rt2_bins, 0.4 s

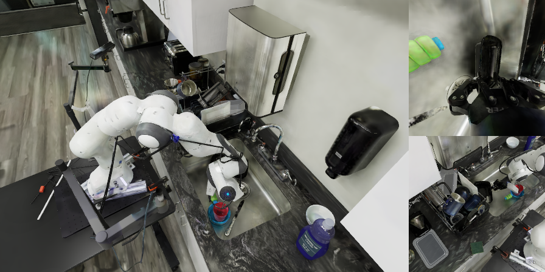R 525 -243 87, 49 56 -67, 46 49 74, 41. Camera 8 -813 1172, 37 59 -71, 85 -53 0

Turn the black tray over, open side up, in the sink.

0 134 140 106 129 126 124 138
